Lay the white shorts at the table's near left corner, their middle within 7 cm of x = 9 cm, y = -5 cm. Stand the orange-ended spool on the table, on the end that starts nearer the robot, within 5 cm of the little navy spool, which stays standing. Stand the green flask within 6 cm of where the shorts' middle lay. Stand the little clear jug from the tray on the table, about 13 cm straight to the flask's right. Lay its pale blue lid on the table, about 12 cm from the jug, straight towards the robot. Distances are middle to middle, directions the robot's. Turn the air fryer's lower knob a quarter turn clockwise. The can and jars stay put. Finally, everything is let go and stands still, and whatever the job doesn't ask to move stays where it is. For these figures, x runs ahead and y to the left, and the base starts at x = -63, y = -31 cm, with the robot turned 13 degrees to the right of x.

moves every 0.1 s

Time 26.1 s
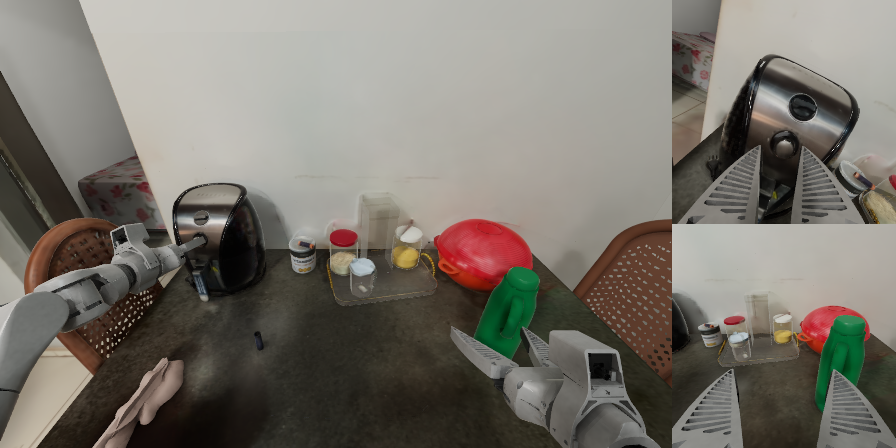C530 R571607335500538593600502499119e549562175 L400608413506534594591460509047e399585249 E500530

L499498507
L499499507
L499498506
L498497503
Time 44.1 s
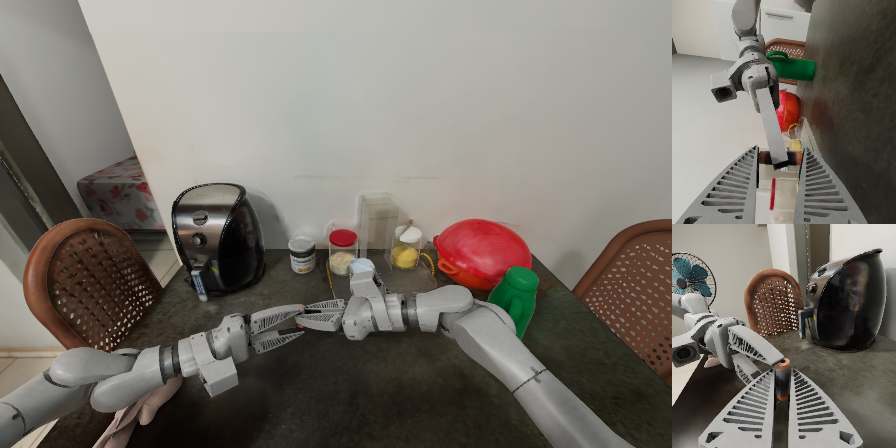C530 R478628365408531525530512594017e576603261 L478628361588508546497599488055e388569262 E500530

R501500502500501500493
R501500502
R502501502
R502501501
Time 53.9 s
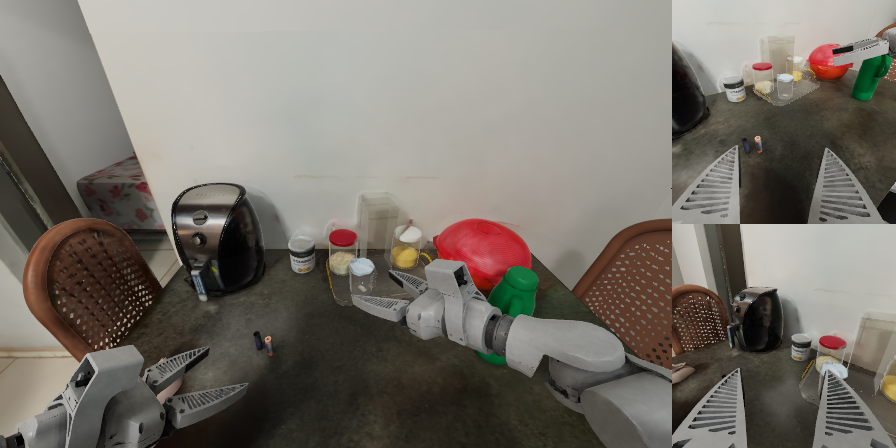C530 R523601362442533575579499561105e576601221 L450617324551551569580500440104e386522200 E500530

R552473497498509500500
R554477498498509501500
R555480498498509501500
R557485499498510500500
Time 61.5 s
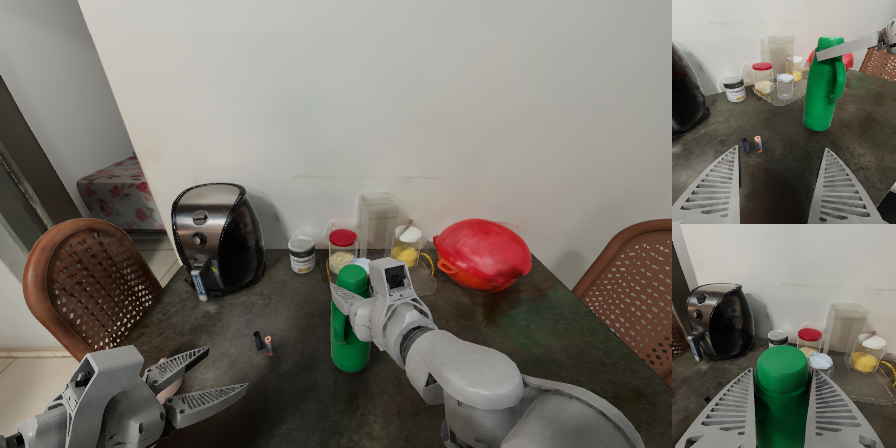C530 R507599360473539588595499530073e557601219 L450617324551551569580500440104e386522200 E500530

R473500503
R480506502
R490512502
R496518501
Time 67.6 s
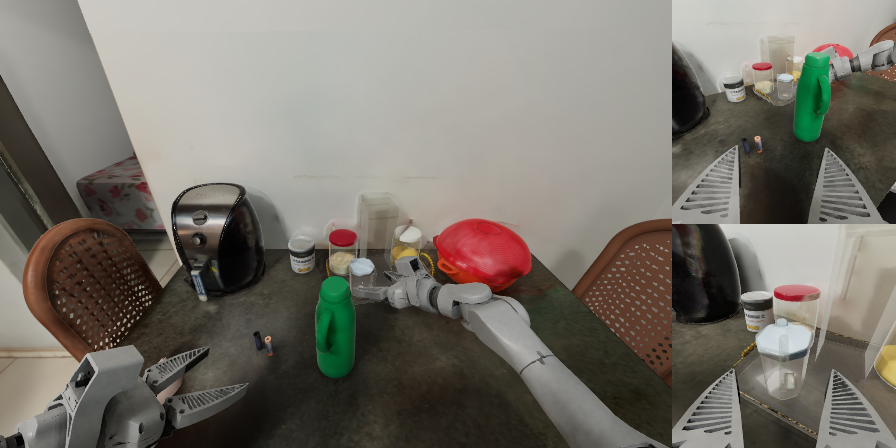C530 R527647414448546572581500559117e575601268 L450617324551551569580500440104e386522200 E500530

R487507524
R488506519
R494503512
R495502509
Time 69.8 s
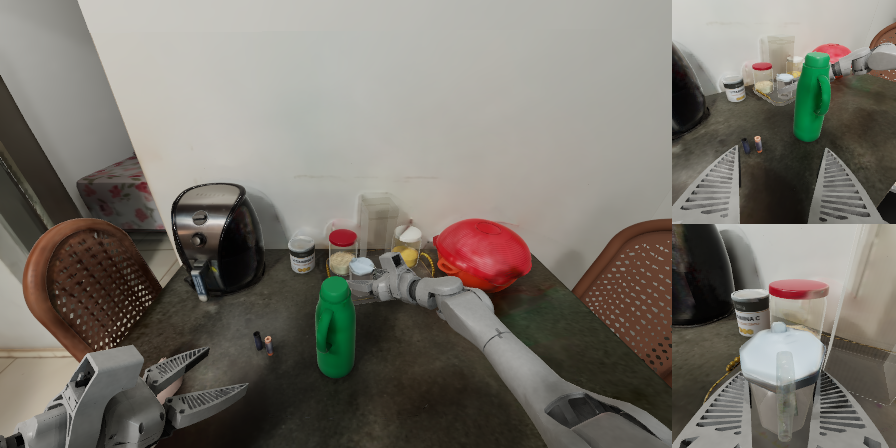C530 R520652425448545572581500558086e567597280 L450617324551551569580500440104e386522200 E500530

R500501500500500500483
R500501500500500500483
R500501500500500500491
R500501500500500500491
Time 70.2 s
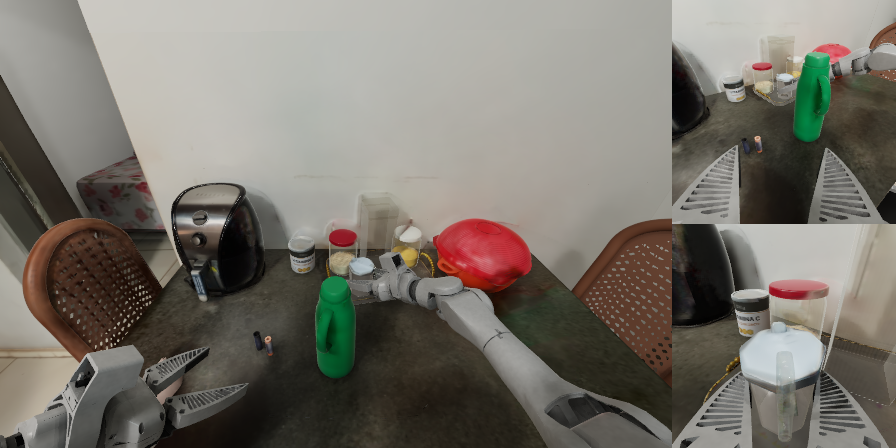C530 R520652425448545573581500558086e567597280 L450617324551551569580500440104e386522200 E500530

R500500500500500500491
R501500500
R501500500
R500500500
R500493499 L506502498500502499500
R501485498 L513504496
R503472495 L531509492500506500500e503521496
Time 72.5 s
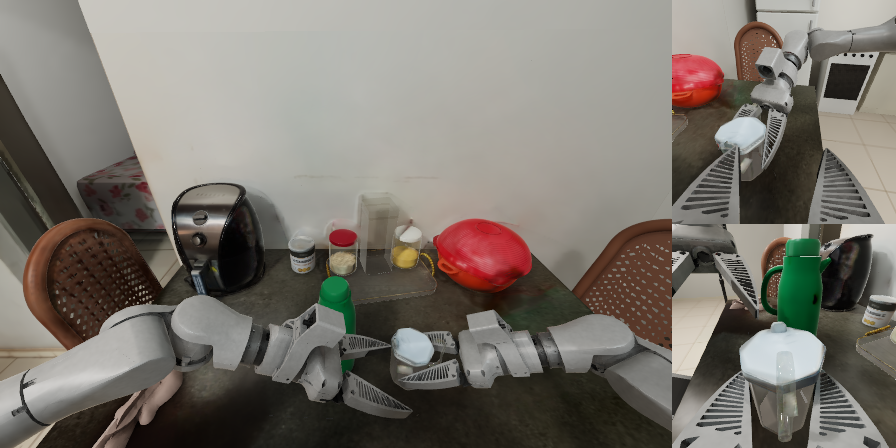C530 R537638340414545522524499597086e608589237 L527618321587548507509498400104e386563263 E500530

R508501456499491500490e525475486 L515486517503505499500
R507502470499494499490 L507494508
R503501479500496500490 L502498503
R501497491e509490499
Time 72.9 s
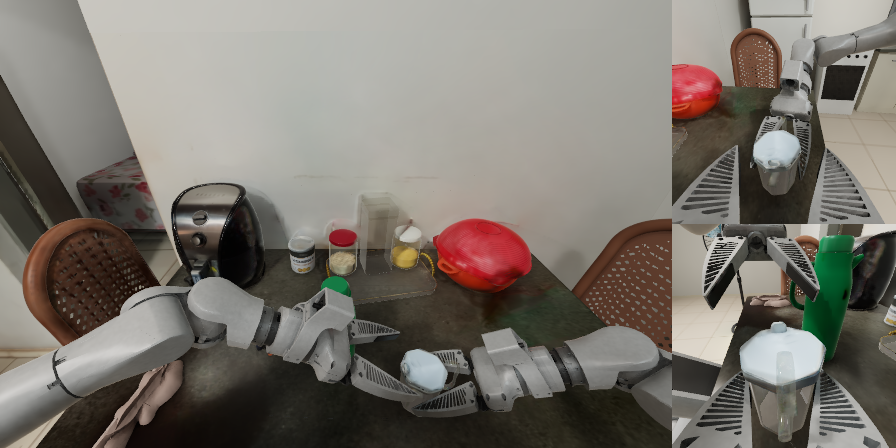C530 R539639329413546516517499599086e614583233 L530615324588547506506500400104e388566268 E500530

R500497497e509491502
R500498498
R499498499
R498498499
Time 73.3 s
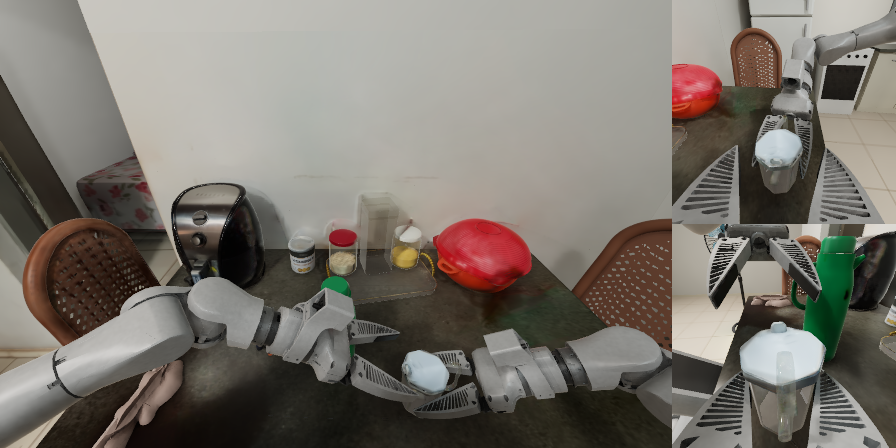C530 R539639329413547515517499599086e616581233 L530615324588547506506500400104e388566268 E500530

R498497500
R499498500
hold
hold
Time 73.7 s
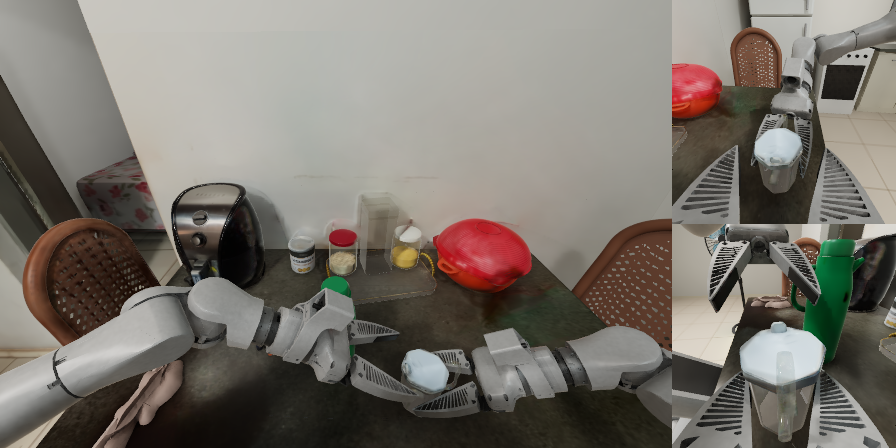C530 R539638329412546515517499599086e616581233 L530615324588548506506500400104e389567269 E500530

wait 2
L510508502
L519515504
L521512506
L518508507
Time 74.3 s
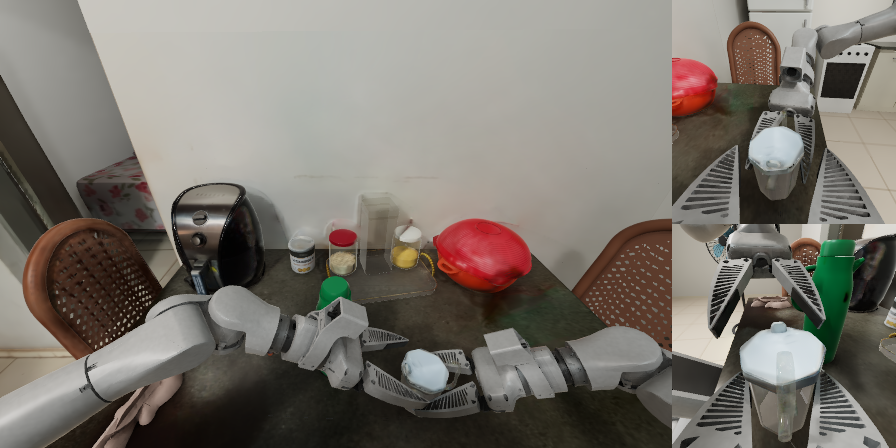C530 R539638329412546515517499599086e616581233 L536621324588548505506500400104e392571272 E500530

L513506506
L511504505
L510503504
L509502503
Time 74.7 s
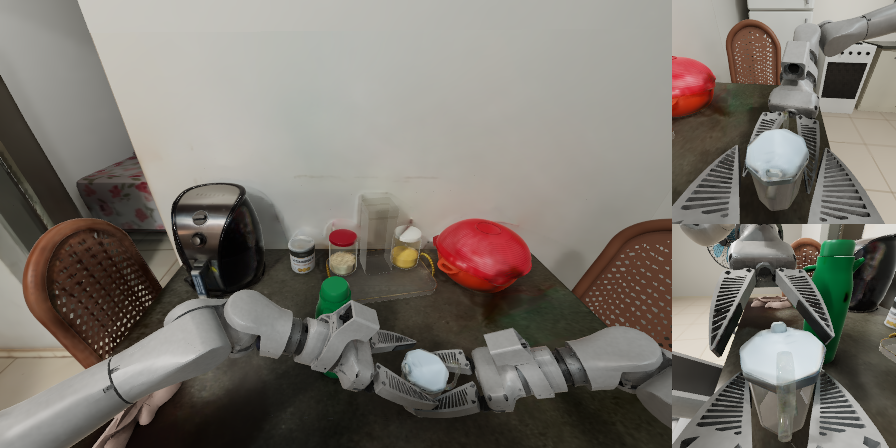C530 R539638329412546515517499599086e616581233 L540624325588548505506500400104e396575274 E500530

L507501503
L506501502
L506502502
L506502502
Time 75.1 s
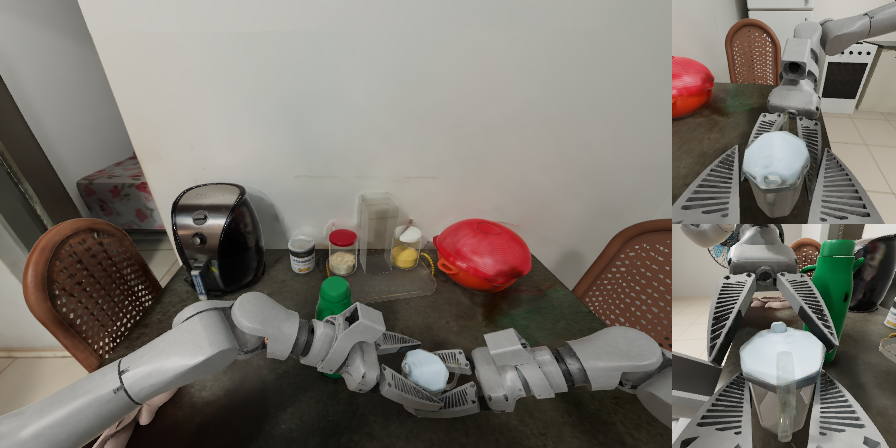C530 R539638329412546515517499599086e616581233 L542625325588548505506500400104e397576275 E500530

L505502503
L504500503
L502499502
L501499502
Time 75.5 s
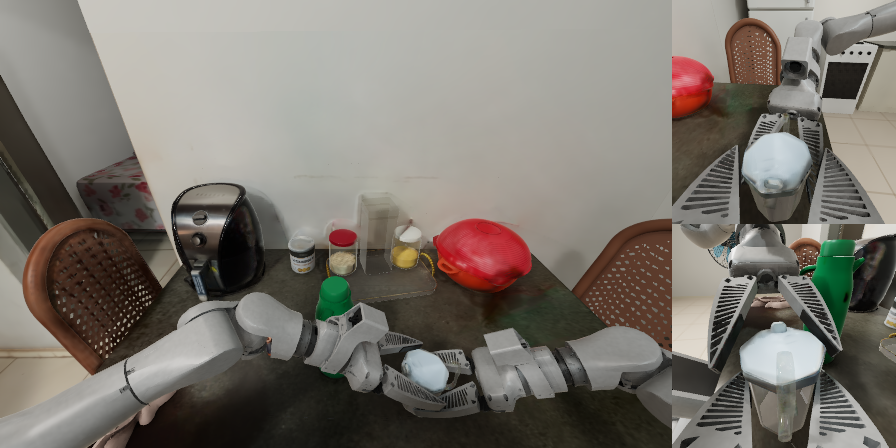C530 R539638329412546515517499599086e616581233 L543625326588548505506500400104e398577275 E500530

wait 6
L500500500500500500491
L500500500500500500491
L500500500500500500483
L500500499499500500483
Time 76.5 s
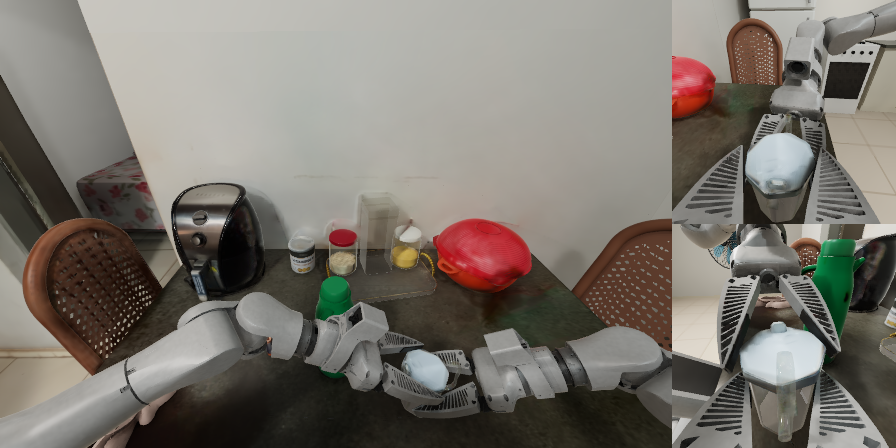C530 R539638329412546515517499599086e616581233 L543625326588548506506500400092e398577275 E500530

L500500499499500500483
L500500499500500500491
L500500499500501500491
L500500499500500500491
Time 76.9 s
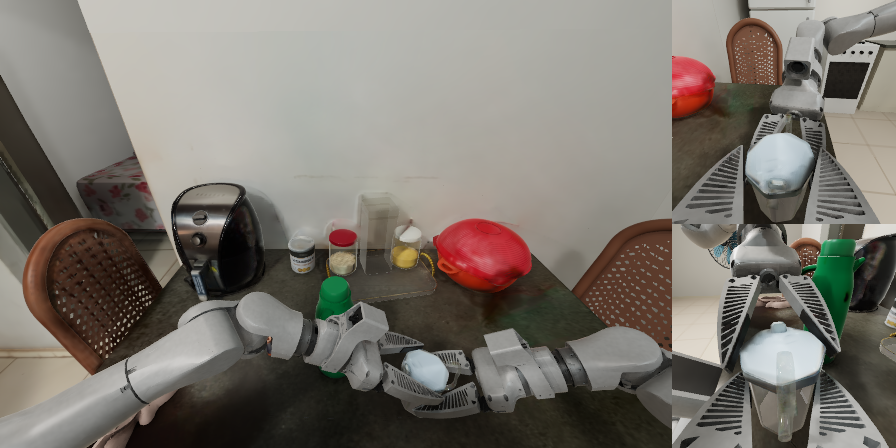C530 R539638329412546515516499599086e616581233 L543625326588548506506500400092e398577275 E500530

hold
hold
hold
hold
L500497500
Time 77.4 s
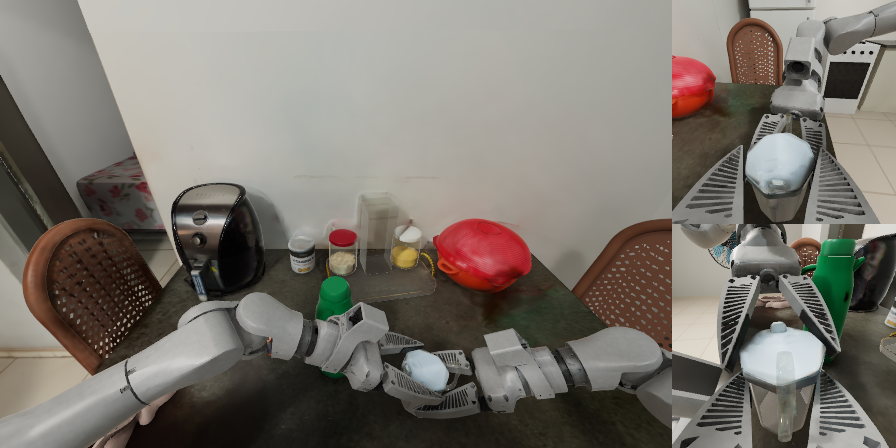C530 R539638329412546515517499599086e616581233 L543625326588548506507500400092e398577275 E500530

L500495500
L500494499
L500493499
L498491500
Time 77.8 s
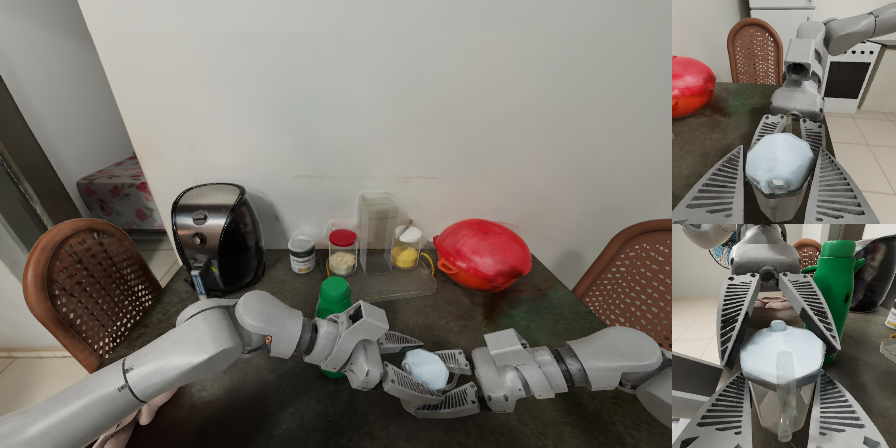C530 R539638328412546515516499599086e616581233 L543624326587548506507500400092e398577275 E500530

L496489500
L494490501
L492491502
L495494501
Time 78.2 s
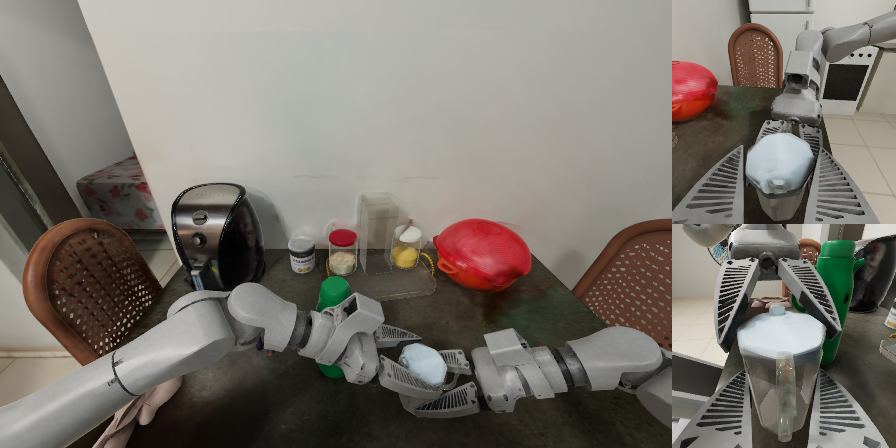C530 R539638329412546515516499599086e616581233 L541620326588548506506500400091e396575275 E500530

L498498501
hold
hold
L494495501
L489491502
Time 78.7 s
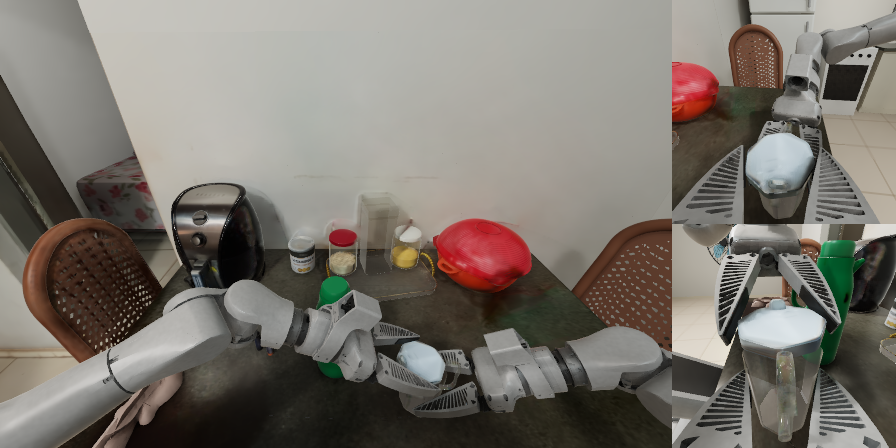C530 R539638329412546515516499599086e616581233 L540618327588548506506500400091e395574274 E500530

R498501506 L488494503500497500490
R496502513e507495517 L489498503500493500490
R491503530e503501532 L492502502499489500490
R489501545 L494505500499487501490
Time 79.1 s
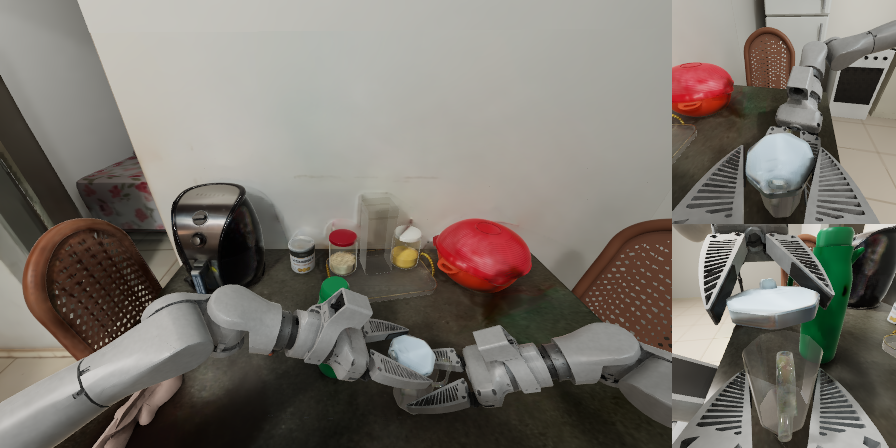C530 R536641334412546514516501599086e616581240 L536617329587547516518500402091e393573269 E500530

R486499557 L495507499499487501490
R485499559 L495507498499488500490
R485498558e480512552 L495507499500488500490
R485498555e481506551 L496506499500488500490
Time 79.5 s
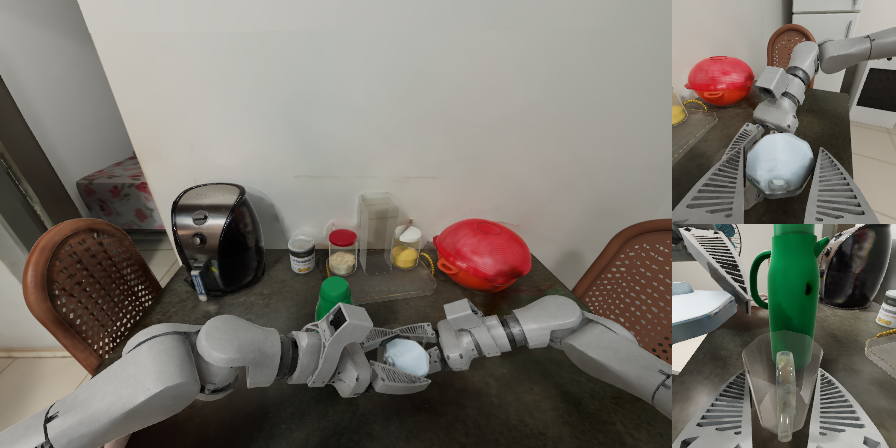C530 R530644353412546514516501599086e609588257 L534619329582548531535500406091e392576260 E500530

R490502544 L496505501500487500490
R492506534 L495505502500487500490
R494513517 L496505501499487499490
R496516508 L496505502499487500490
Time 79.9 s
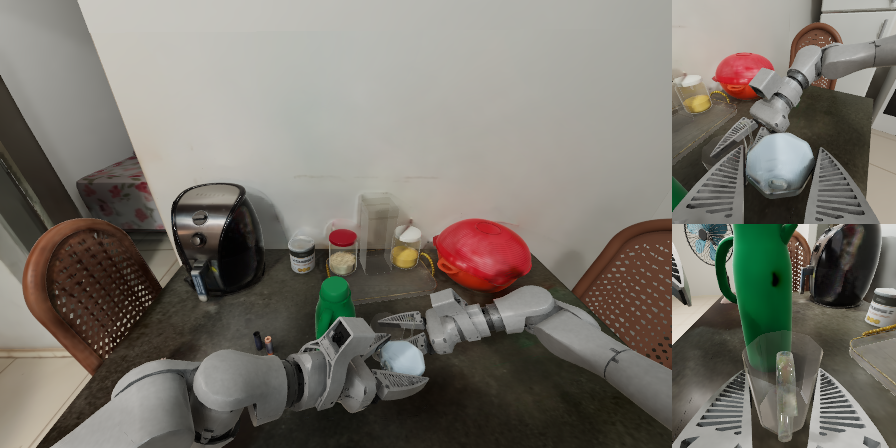C530 R528649363413546515517500599086e602590267 L532621330575548545551500414091e395581251 E500530

R498512502e499498509 L497509501500488500490
R498507501e503495508 L498511501500489500490e514515477
R502500506 L503526501500494499490e512512484
R501501504 L507540501
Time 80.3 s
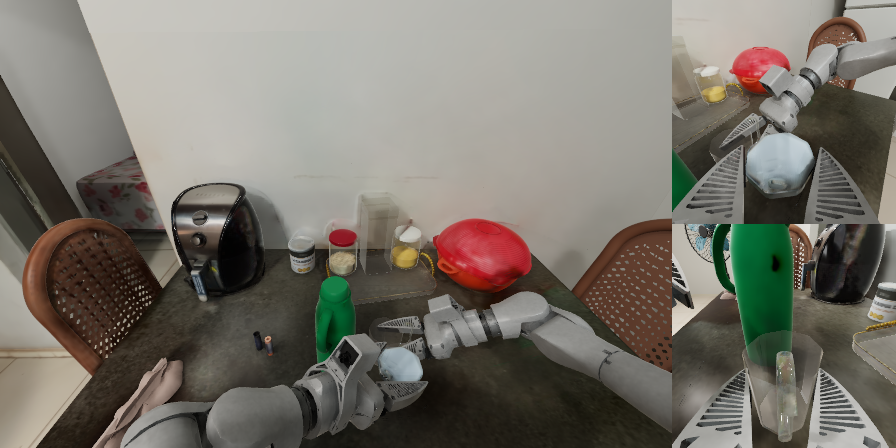C530 R528653363412546515517499599086e602590269 L533629331570548553560500420091e400586245 E500530

R499501502 L508550502
L509550503
Re506494505 L509546504
Re507493505 L508541505
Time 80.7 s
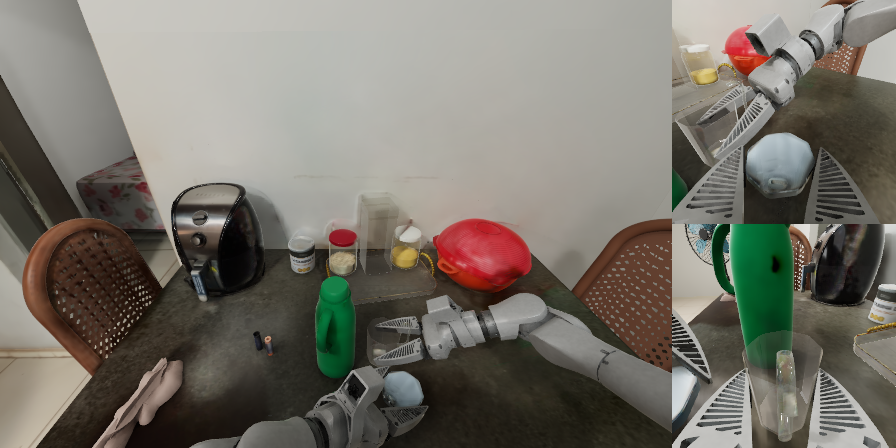C530 R526653363412545515517500599086e603589270 L536649330570548553561500420091e404589245 E500530

R504500502 L506530505
R502500502 L505521504
L503514503
L502511502
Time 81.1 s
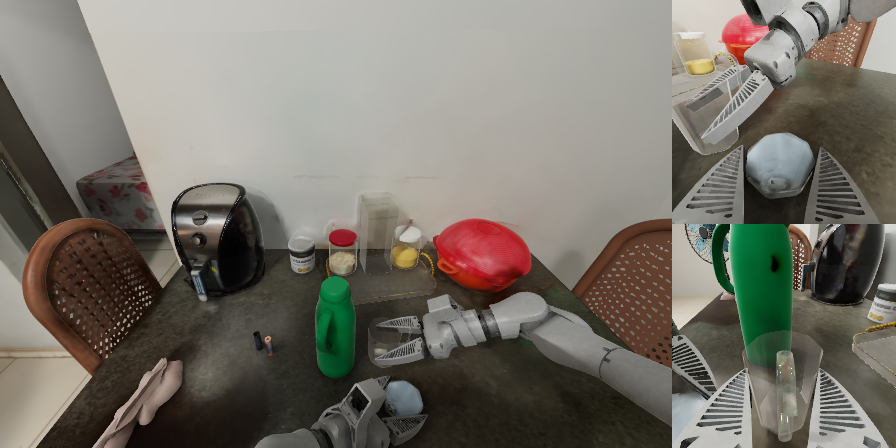C530 R527653363412545515517499599086e604588270 L538658331570548553561500421091e407592245 E500530

L501508502
Re505495504 L501507501
Re505495504 L501503501e504503496
R503500501 Le503502496
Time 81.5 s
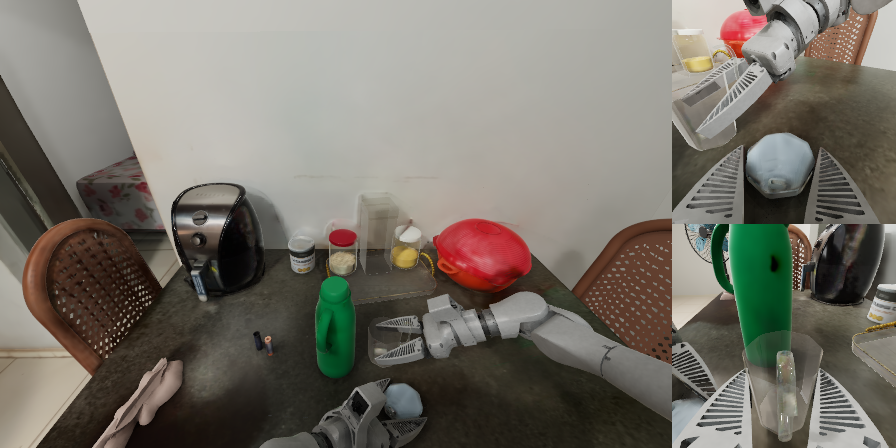C530 R527653364412546515517499599086e605587271 L538660331570548553561500420091e408593245 E500530

hold
hold
hold
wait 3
R499500499499500500526 L500500501500500500515
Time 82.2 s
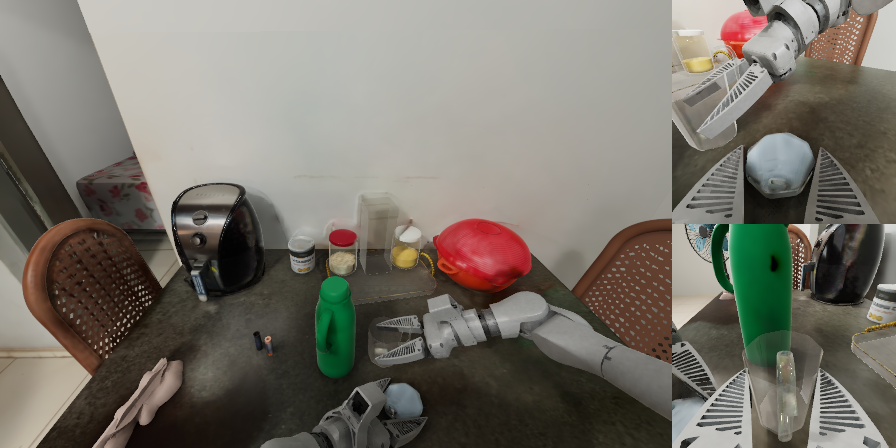C530 R527653364412546515517499599089e605587271 L538661331570548553561500420092e408593245 E500530

R499500499499500500526 L500500500500500500515
R499500500500500501518 L500500500500500500512
R499498501
R499498501
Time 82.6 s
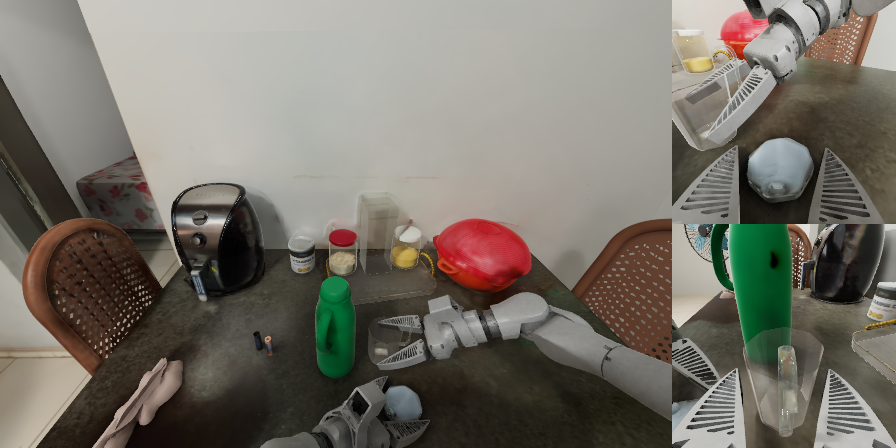C530 R528653364412546515517499599109e605587271 L538661331570548553561500420104e408593245 E500530

R499498500
hold
hold
hold
R506497499 L498493499
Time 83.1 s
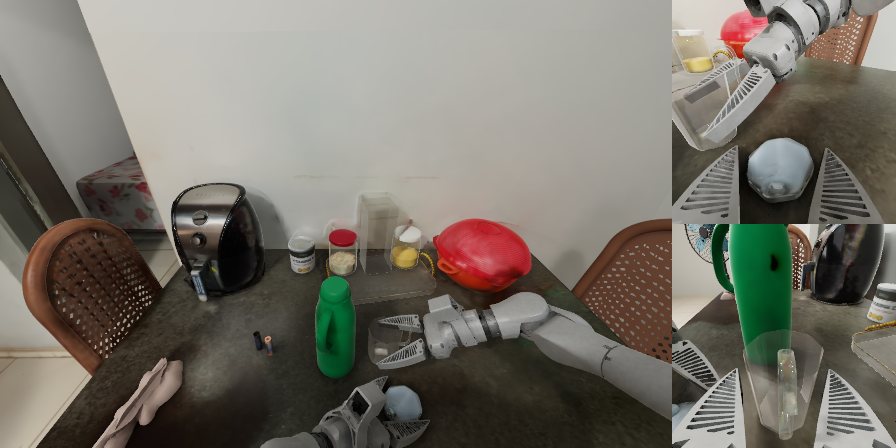C530 R528653363412545515516499599109e605587271 L538660332570548553561500421104e408593244 E500530

R513494498 L496486497
R528488496 L491473492
R539482495 L487464489
R544478493 L482460483
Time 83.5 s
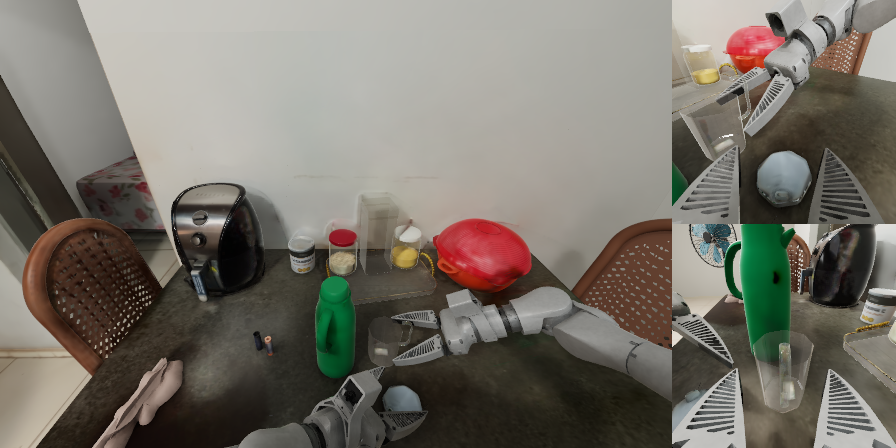C530 R538646362412545515516499599109e610583269 L534647330570547554561500421104e402588242 E500530

R543474493 L478460478
R534472494e525475493 L478468476
R526472495e524474494 L481475476e480474480
R518478498 L486486481e487482484
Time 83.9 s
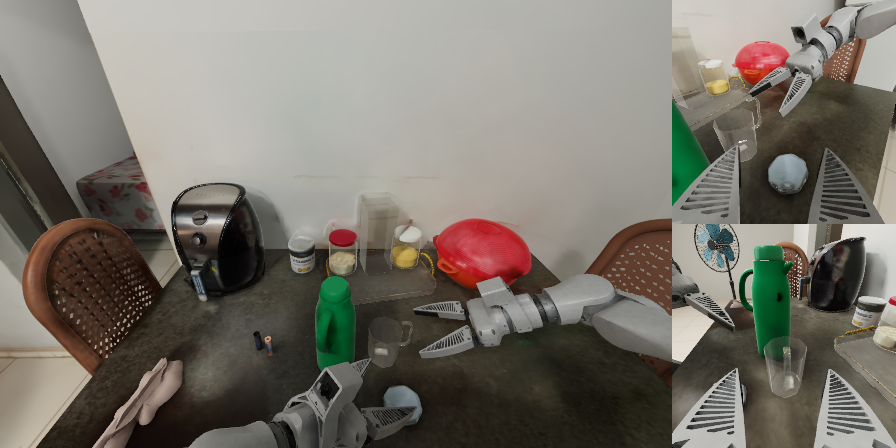C530 R550636359412545515516500599109e618575266 L525634324570547555561501421104e394579236 E500530

R512484500 L493493484
R506492501 L497498490
R503498501 L500500495
L501501497
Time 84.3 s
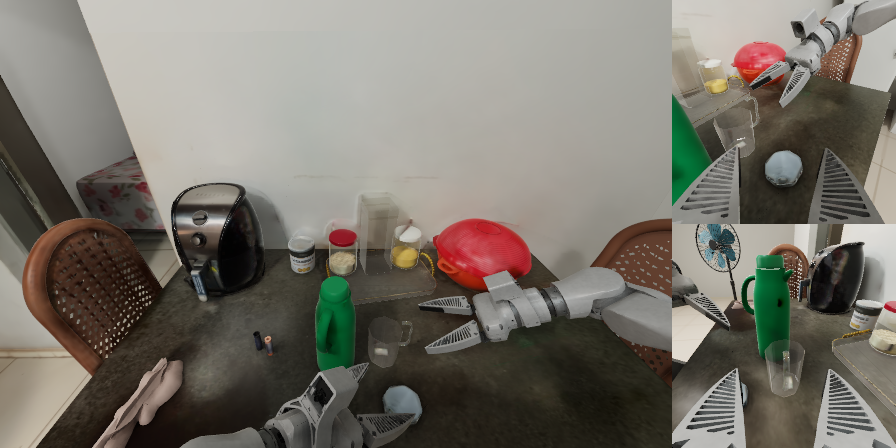C530 R552633359412545515516499599109e620573265 L524632321570547554561500421104e392576234 E500530

L501501498
L501501498
L500501498
hold
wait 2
